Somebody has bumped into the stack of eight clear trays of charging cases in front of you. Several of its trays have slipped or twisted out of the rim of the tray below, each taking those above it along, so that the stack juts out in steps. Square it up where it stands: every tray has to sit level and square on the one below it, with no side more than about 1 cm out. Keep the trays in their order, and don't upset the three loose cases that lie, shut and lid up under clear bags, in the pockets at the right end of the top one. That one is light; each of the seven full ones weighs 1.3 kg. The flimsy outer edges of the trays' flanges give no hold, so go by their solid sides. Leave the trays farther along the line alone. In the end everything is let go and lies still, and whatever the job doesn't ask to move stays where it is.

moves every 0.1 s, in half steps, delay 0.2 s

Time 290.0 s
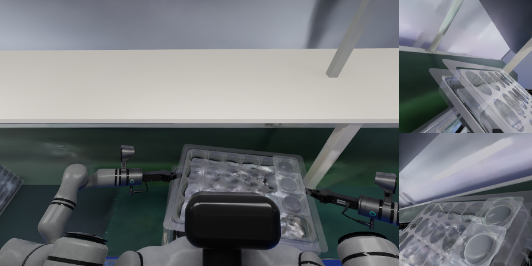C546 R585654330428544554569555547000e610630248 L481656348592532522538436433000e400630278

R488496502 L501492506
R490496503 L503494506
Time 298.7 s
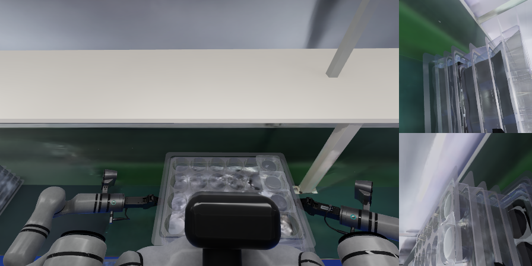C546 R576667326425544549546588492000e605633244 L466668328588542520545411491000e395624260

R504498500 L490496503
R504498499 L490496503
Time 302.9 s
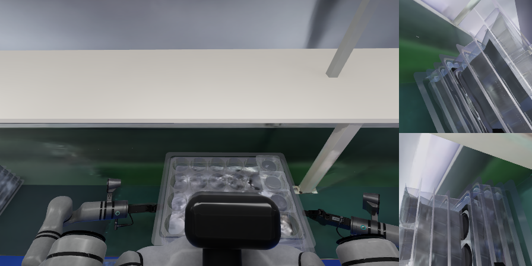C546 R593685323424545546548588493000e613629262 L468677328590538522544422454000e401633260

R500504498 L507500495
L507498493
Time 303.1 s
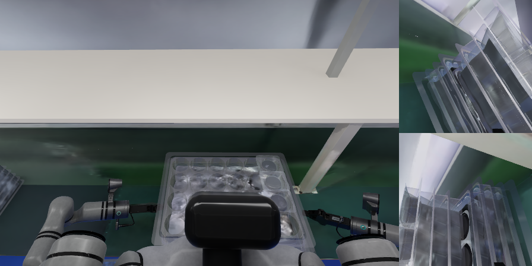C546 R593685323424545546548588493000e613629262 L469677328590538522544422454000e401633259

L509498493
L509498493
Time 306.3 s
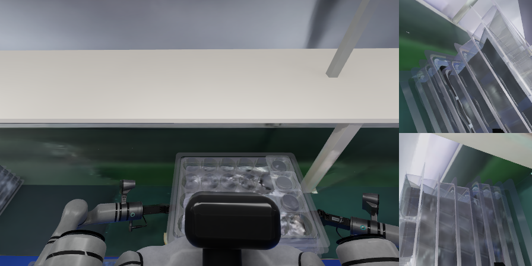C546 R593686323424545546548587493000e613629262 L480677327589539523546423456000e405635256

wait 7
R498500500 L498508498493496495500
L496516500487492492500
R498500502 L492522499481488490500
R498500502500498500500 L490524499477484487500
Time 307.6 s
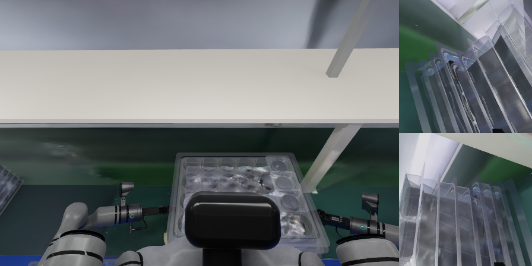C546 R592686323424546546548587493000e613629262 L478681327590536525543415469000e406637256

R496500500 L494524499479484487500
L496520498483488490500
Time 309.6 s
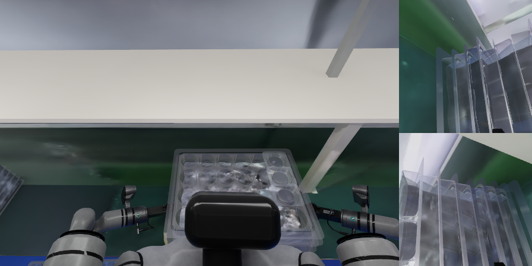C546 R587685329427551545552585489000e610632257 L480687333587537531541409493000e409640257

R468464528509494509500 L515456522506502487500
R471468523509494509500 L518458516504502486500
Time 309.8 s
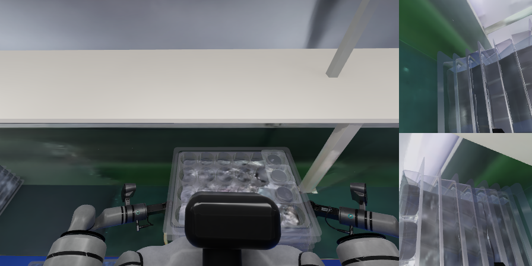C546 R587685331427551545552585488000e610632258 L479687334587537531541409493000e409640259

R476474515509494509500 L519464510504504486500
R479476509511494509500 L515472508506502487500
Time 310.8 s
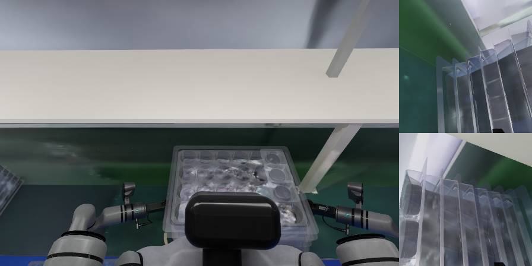C546 R586686332425547546550587493000e610632262 L479687335590532531536407491000e410641262

R500498498 L496504500
R500500498 L496504501
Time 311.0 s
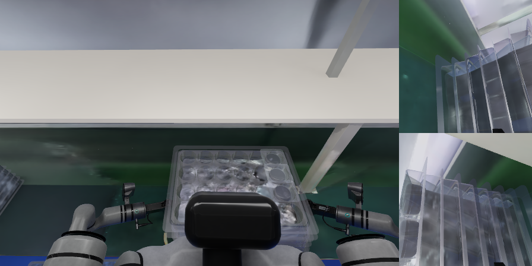C546 R586686332424546546549587493000e610632263 L479687335590531530535407490000e411641262

R502500500 L494502503
R504500500 L490500503
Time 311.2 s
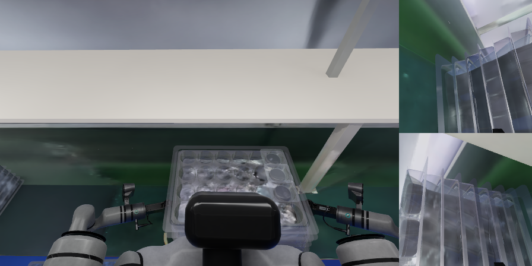C546 R586686332424546545549587494000e610632264 L479688335590531530535407490000e411641262

R506498501 L488502502
R506498501 L486502502
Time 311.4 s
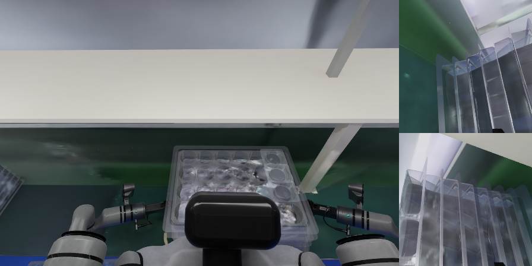C546 R587686332424546546548587494000e611632264 L478688335590531530535407490000e411641263

R504498500 L486500502
R504500500 L485500504
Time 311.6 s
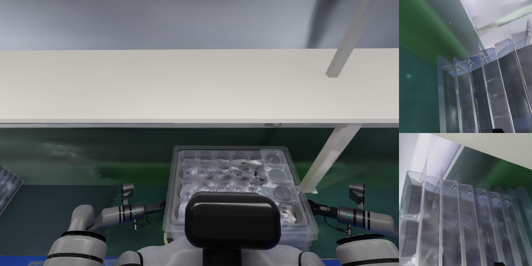C546 R588686332424546546548587494000e611631265 L477688335590531530535407490000e410641263

R506500499 L487502504
L492502503
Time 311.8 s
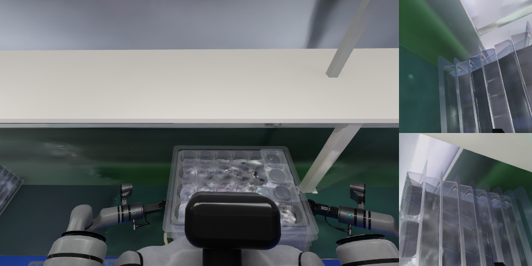C546 R588686332424546546548587494000e611631266 L476688335590531530535407490000e410641263

L494502501
L496500501
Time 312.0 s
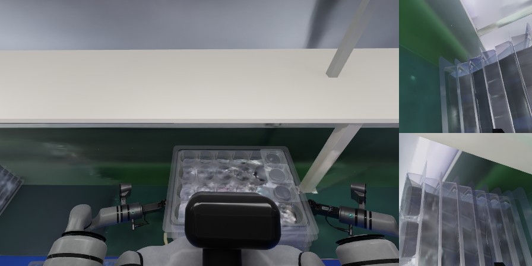C546 R589686332424546546548587494000e612630266 L476688335590531530535407490000e410640263

L496502503
L496502503
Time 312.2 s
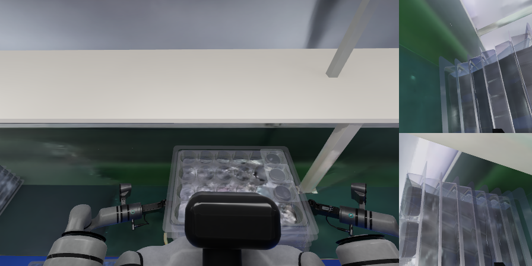C546 R589686332423546545548587494000e612630266 L476688335590531530535407490000e410640263

L496502501
L496500501
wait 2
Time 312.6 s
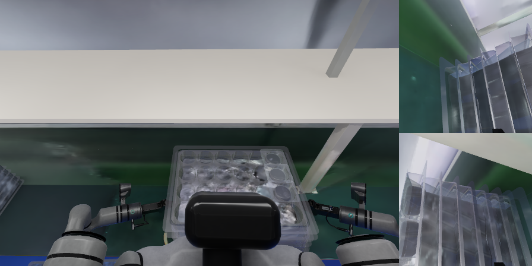C546 R589686332423546545549587494000e612630266 L475688335590531530535407490000e410640263

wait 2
R504496497 L490500499
R511492491 L482498500
R516486486500500500514 L478494497500500500514
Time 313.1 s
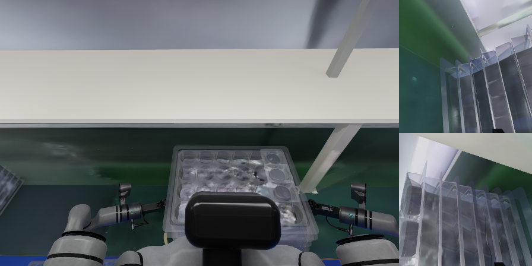C546 R589686332423546545549587494000e612630266 L475688335590531530535407490000e409640263

R516482484502502500513 L480490498500500500513
R516480484502502500511 L480490496500500500510
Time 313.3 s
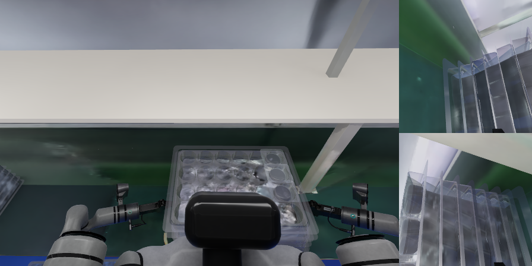C546 R590685330423546544549587494002e613629266 L472687335590531531535407491002e409640263

R516482482 L479490493
R516480484 L479490493
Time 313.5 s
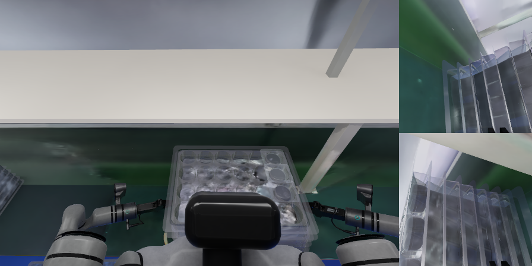C546 R592683328423546545549587494013e613628264 L470686335590531531535407490012e407639263

R527460465500502500526 L464470485500500500526
R535438446500502500526 L449450475500500500526
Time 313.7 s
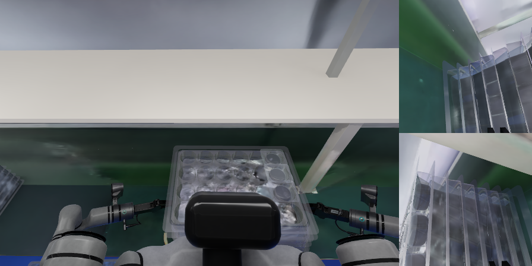C546 R593681326423546545549587494013e614627263 L468685334590531531535407491012e406638262

R535438442500500500540 L447442471500500500540
R530446449500500500529 L456444468500500500529
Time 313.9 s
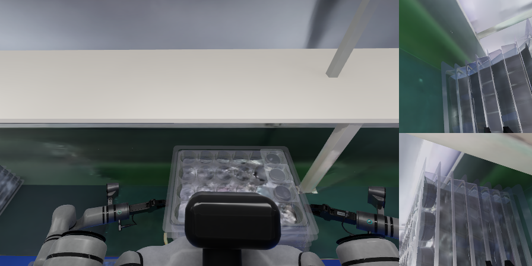C546 R597674319423545545548587494041e616624258 L462678331590531531535407491041e403634259

R522462466500502500518 L471458476500500500517
R515476478500502498505 L482474484
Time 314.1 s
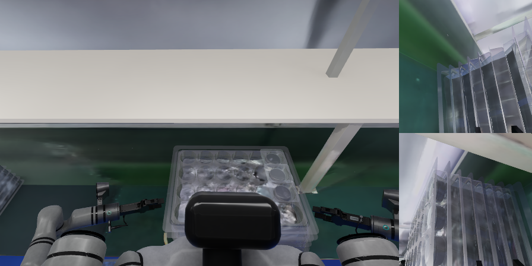C546 R599669316423545545548588494060e617622255 L458674329590531531535407490060e401632257

R505488491 L493488491
R502494498 L499496496
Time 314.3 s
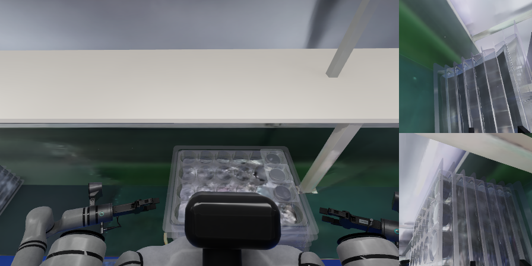C546 R601667313423546545548587494064e618621254 L456671327590531531535407491063e400630255

hold
hold
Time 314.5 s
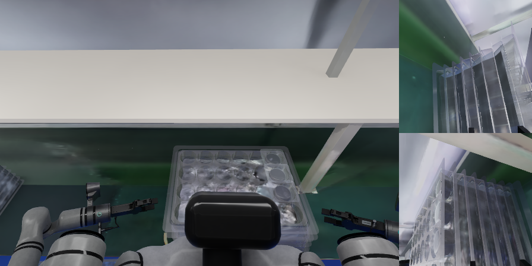C546 R601667313424546545549587494064e618620253 L456670327590531531535407491063e400630255

hold
hold
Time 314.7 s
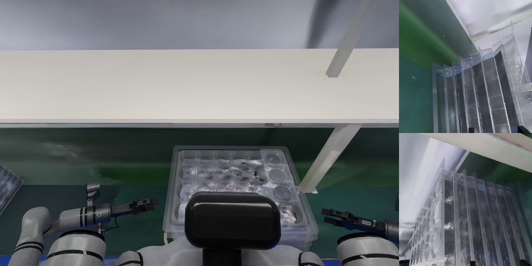C546 R601667313424546545549587494064e618620253 L456670327590531531535407491063e400630255

hold
hold
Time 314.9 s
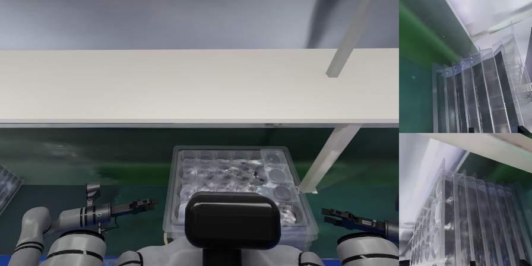C546 R601666313424546545549587494064e618620253 L456670327590531531535407491063e400630255

hold
hold
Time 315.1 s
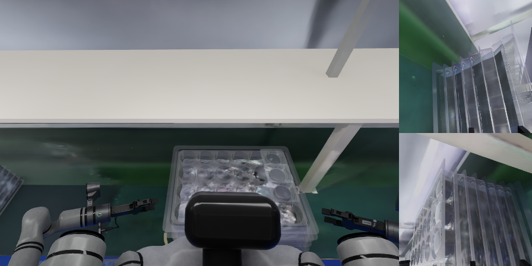C546 R601666313424546546549587494064e618620253 L456670327590531531535407491063e400630255

hold
hold
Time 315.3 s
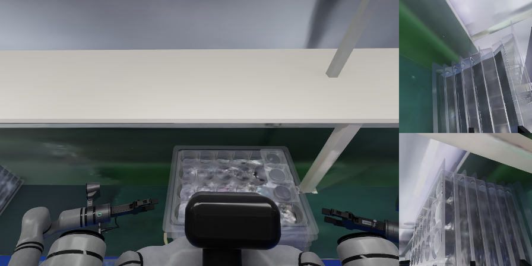C546 R601666313424546546549587494064e618620253 L456670327590531531535407491063e400630255

hold
hold
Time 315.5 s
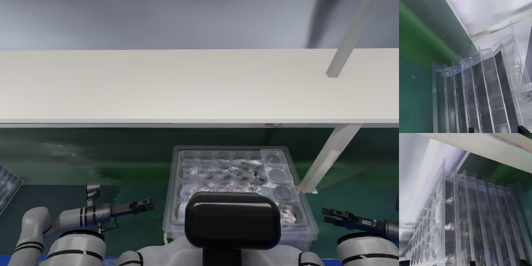C546 R601666313424546546549587494064e618620253 L456670327590531531535407491063e400630255

hold
hold
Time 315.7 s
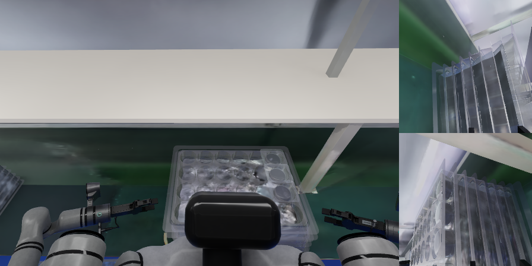C546 R601666313424546546549587494064e618620253 L456670327590531531535407491063e400630254

done
